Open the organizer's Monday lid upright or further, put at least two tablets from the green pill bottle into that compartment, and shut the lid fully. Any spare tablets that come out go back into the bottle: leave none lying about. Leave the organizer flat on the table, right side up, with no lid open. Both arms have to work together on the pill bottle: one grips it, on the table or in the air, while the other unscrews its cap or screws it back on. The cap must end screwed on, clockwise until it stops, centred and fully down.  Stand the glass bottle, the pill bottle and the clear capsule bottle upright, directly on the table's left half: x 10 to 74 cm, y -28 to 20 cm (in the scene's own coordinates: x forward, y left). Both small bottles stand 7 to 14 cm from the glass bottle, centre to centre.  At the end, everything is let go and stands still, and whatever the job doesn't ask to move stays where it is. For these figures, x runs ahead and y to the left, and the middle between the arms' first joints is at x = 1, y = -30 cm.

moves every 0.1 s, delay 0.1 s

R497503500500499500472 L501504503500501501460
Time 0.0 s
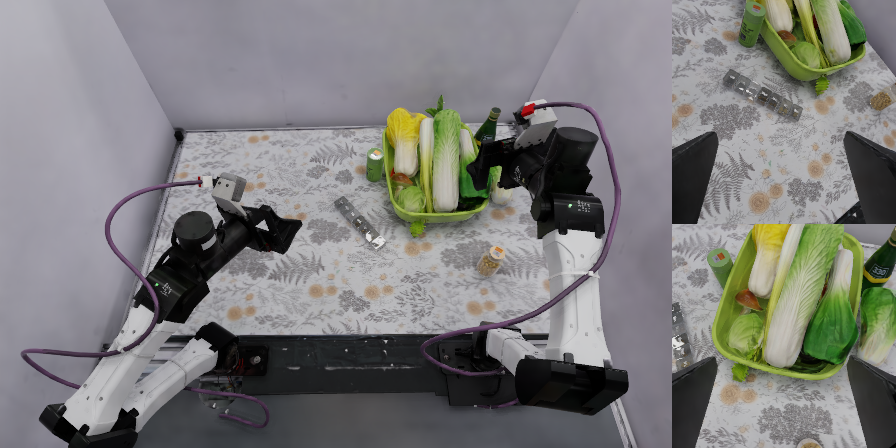C558 R575649381475537590596502526092 L468658352557516581580465451093

R493507500499499500472 L503507505500502502460
R483517500499497499480 L507519513499504505460
R473524501499495499500 L512528520499506508460
R473519501500495499500 L511523519500506507460
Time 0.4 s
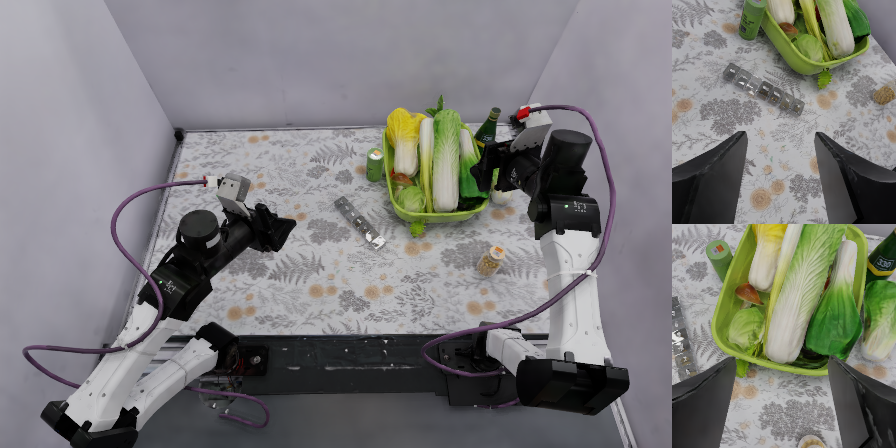C558 R573654380474540588596503527065 L469662354557520580580466451044

R473516503502496499500 L514523521502508508471
R474514505503497499500 L514518521504510507491
R468520505503495499500 L516521525505511508500
R476513505503497500500 L512512520506509506500
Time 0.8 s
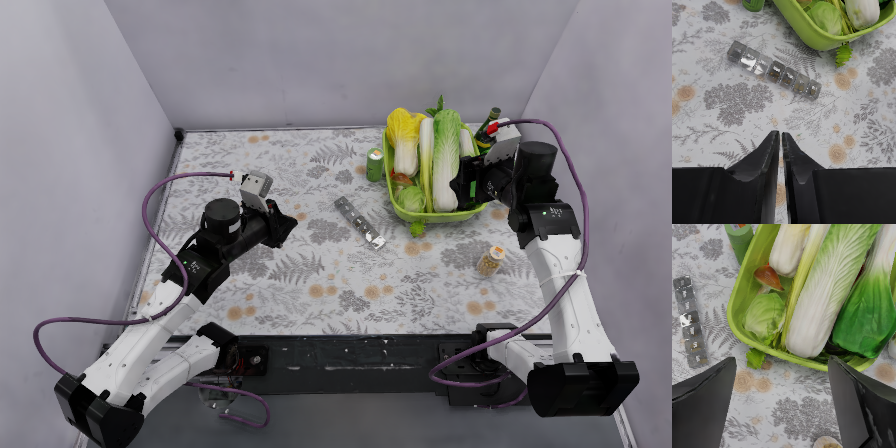C558 R564664380469544584594502534065 L472674360559531575581471449005

R476512506504497500500 L514514520506509506500
R475512507504498500500 L514517521505510506500
R467519506503496500500 L515519525506510507500
R473514506502497501500 L512516522505509506500
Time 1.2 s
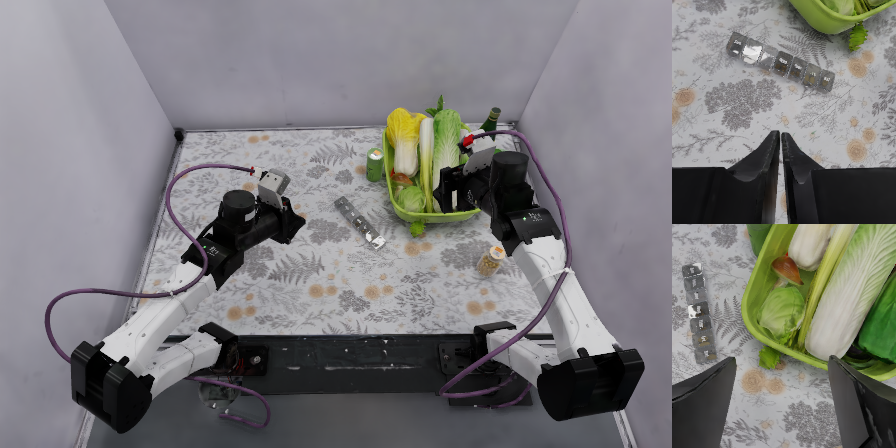C558 R556671380465546582592501539065 L476683366561538569579476443004

R474515508502497501500 L513517521505509506500
R473516509503497501500 L513515523506510506500
R466522507502495501500 L516520527505511507500
R471517505502496501500 L513515523505509506500
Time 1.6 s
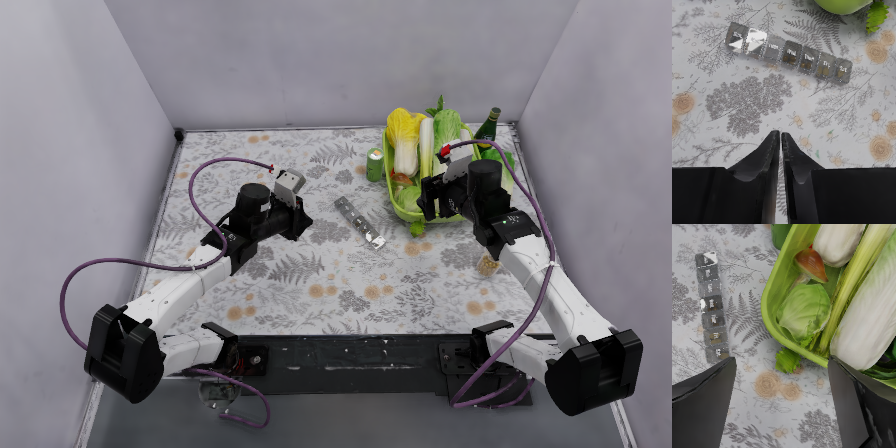C558 R548679380461548579590500544065 L479693372563545564576482438004

R472515507503497501500 L514510525506509506500
R471514508504497502500 L516503529508510505500
R465520507503496502500 L519506535508511505500
R471517506502497502500 L517505529507510504500
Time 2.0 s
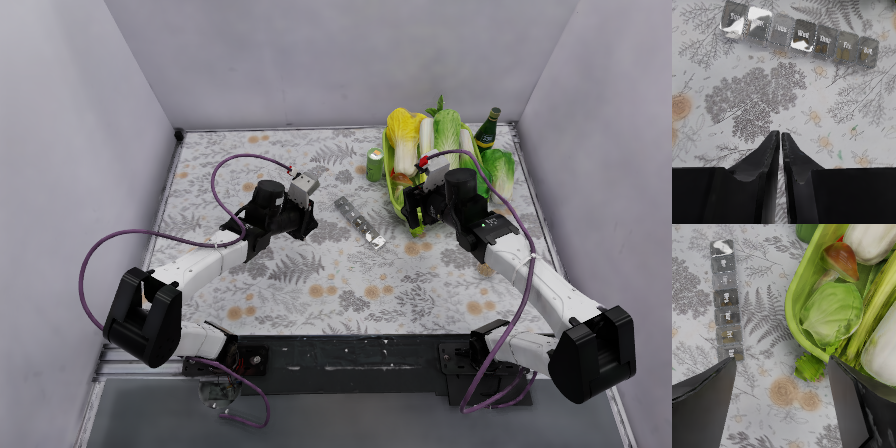C558 R539688380458551575587500549065 L482704377562554557573486433004

R471516506502497502500 L516508527506510504500
R469514507503496502500 L517506528507510505500
R464519507502495502500 L520510533507511506500
R470517505502496502500 L517507528506509504500
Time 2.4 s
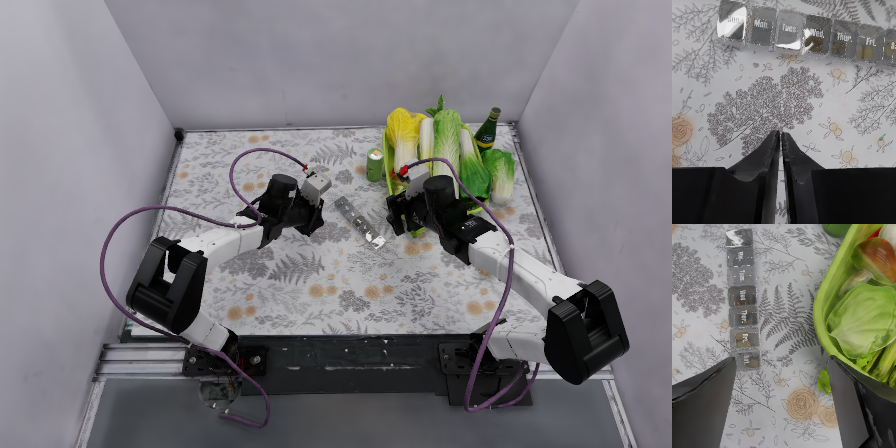C558 R531696381455553572585500553065 L485713384561559552569491429004

R473519505502497502500 L515507525505509504500
R474519505503497503500 L515505524505509504500
R472521506503497503500 L517504525505509503500
R477518504503497503500 L514504520504508503500
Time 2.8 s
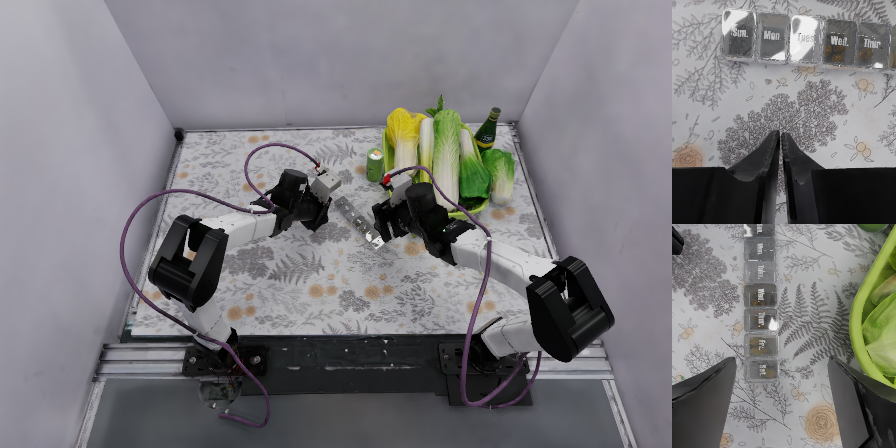C558 R524705381453555568582500557065 L487720390560563549566496425004

R483513504503499504500 L511502512503507502500
R487508505505500504500 L510496508503506500500
R488508505504500504500 L510492508504506500500
R489509504504499503500 L510492507503505499500
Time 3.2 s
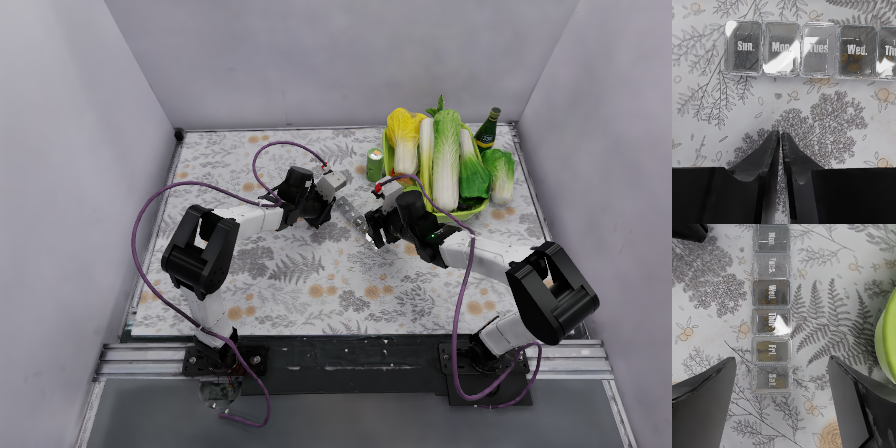C558 R521713381451556567581500559065 L489724393559566547563498423004

R491507503503499503500 L509493506503505499500
R491503503504500504500 L509494505502504499500
R491500503503499503500 L509493504502504499500
R492501502503499503500 L509492504502504499500
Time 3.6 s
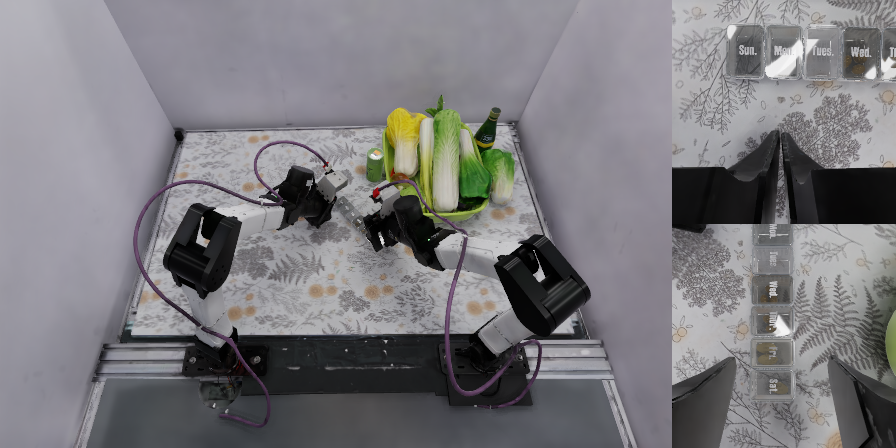C558 R520717381451556567581500559065 L489724394559566547562499422004

R492502502503499503500 L509491504502504498500
R493504501503500503500 L509491503502504498500
R493503501502500503500 L508491503502504498500
R493500501502500502500 L508492502502503498500
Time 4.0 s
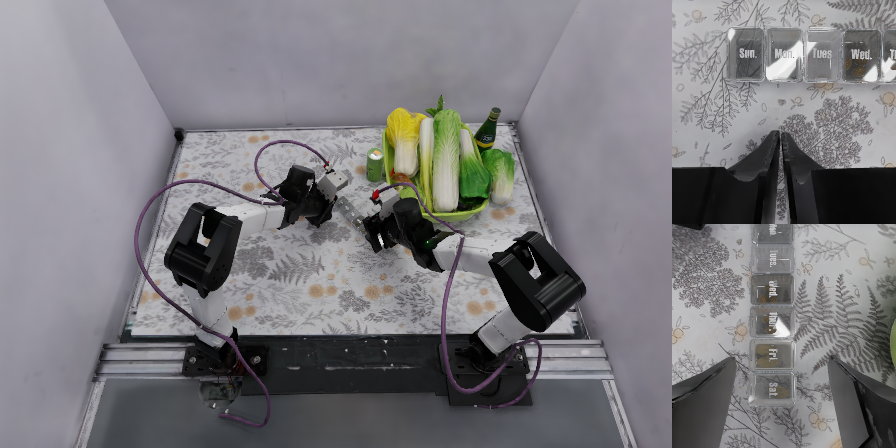C558 R520719381451555568581500559065 L489724395560565547562500421004

R493496501502499503500 L506495501
R493495501503499503500 L503498499
R493495501502499503500 L502499499
R493496501502499502500
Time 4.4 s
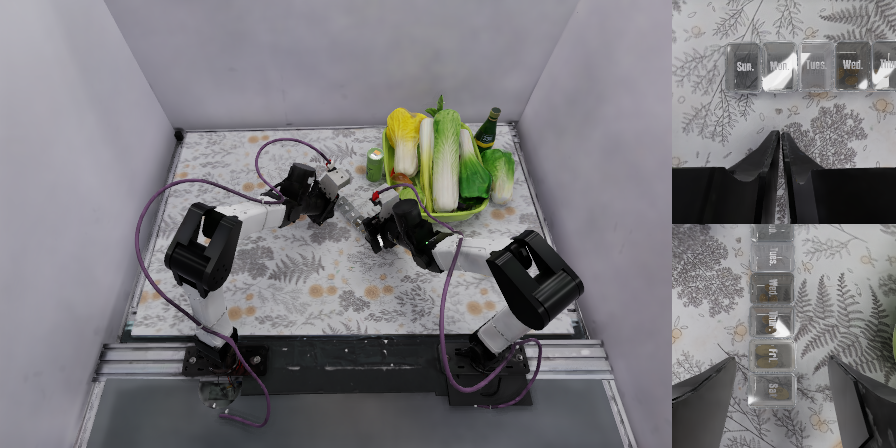C558 R520719382451555568581500559065 L491722395562564546560500420004

R494497500
R495498500
R498498500
hold
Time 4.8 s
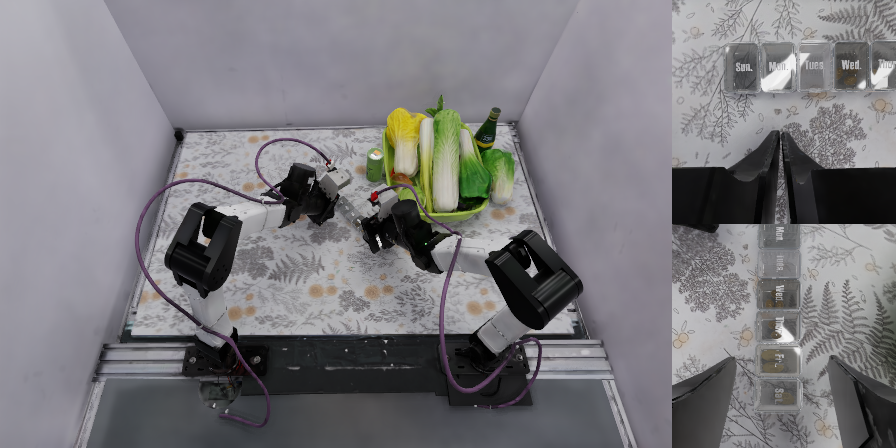C558 R518719382449553568580500560065 L491722395562564546560500420004

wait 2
R500503500
R499506501
R498514501
R497521500
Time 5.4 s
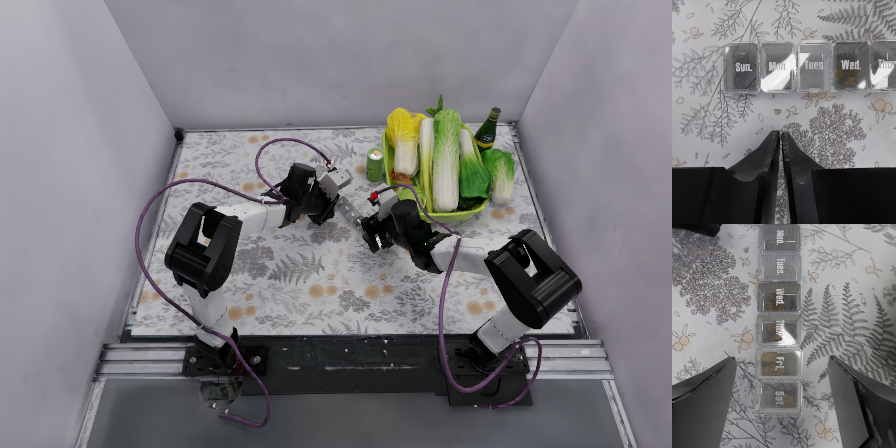C558 R518719382449552568580500560065 L491722395562564546560500420004

R498524500
R498521500
R498512502
R498505503503500502500
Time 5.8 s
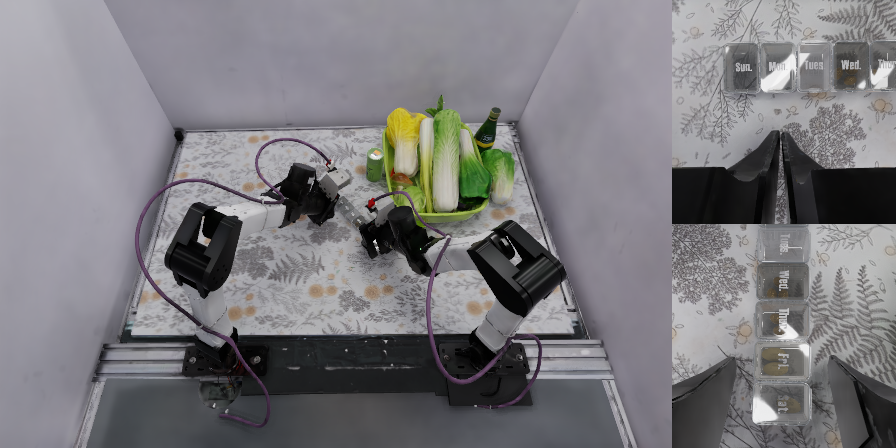C558 R517727381450555567580501560065 L491722395562564546560500420004

R499501503503500502500 L501502502
L503504503
R501500501501501500460 L506510506
R501500500500500500460 L509515509
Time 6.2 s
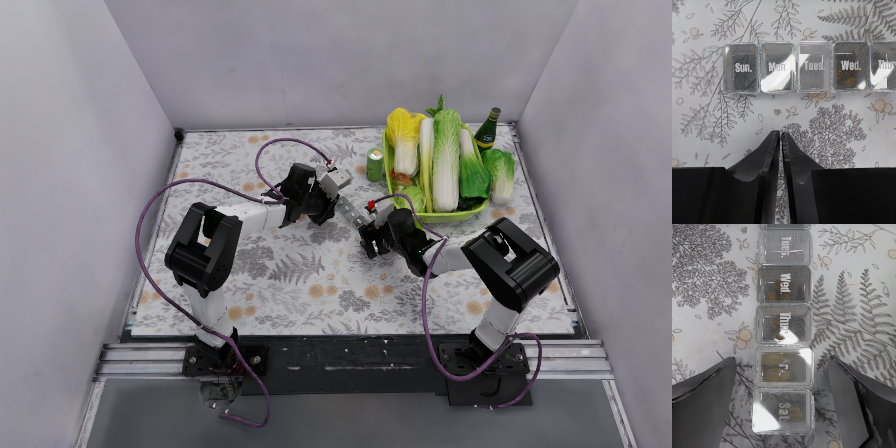C558 R516728382449552568580501560059 L491723395562564546559500420004

R502501500500501500466 L510517510
R502501499500500500480 L509516510501498500500
R502503499500500500480 L508510510502498499500
R502504499500500499480 L507506511502497499500
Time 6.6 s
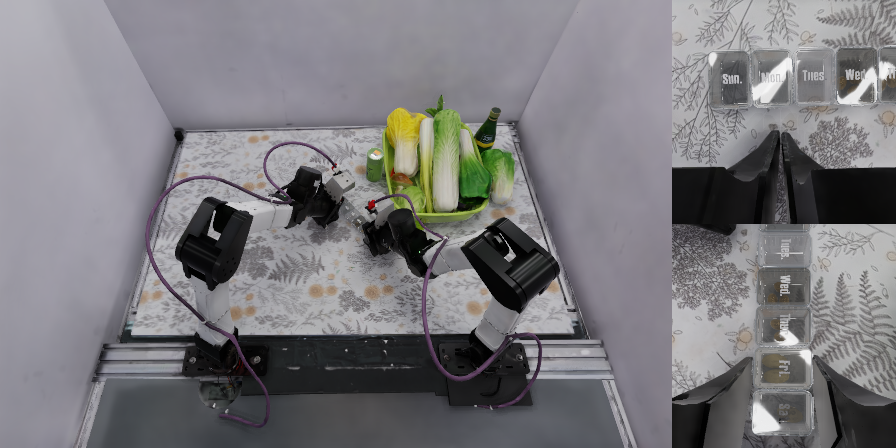C558 R516727382448552568580501560040 L494728396562565544558499419004

R502504500 L507502512502497499500
R502505500 L507501512502497499500
R502505500 L506499510
R502505499 L504500507
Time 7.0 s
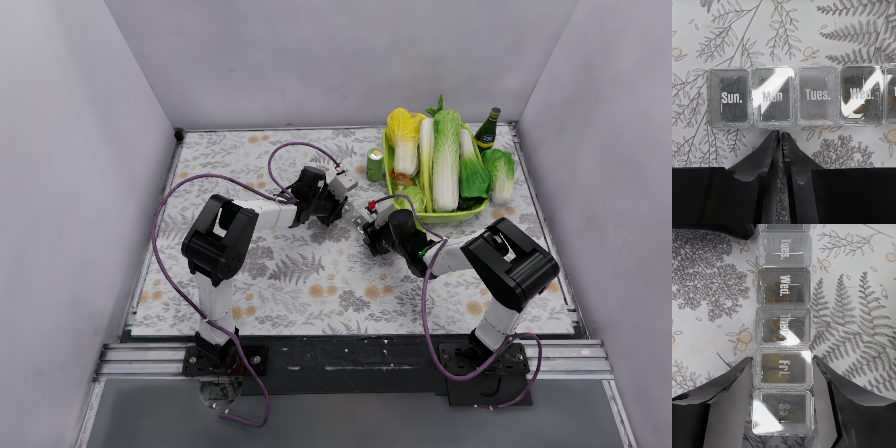C558 R516727382448551569580501560040 L497729399562564545559500419004

R502505499 L502497506
R501505498 L501495505
R501505498 L502492505
R501505498 L501491504
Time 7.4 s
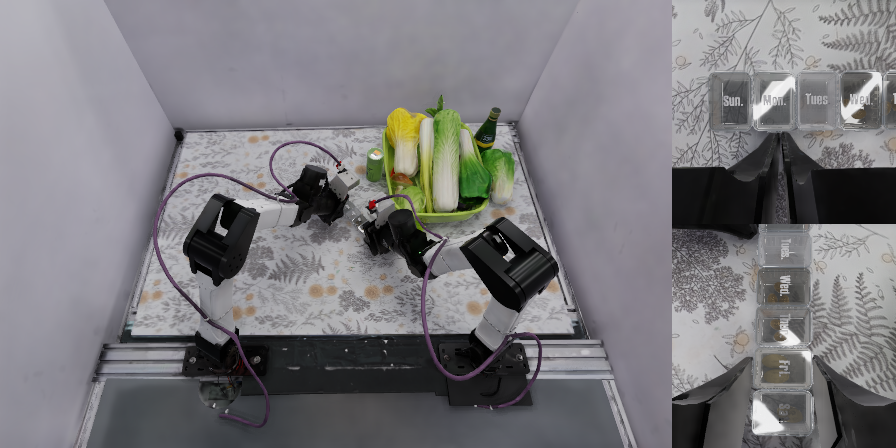C558 R517727383449550570581500559040 L497729400562563546559500419004

R501505497 L501492504
R501505497 L501491503
R501505497 L502491504
R501504497 L502491504
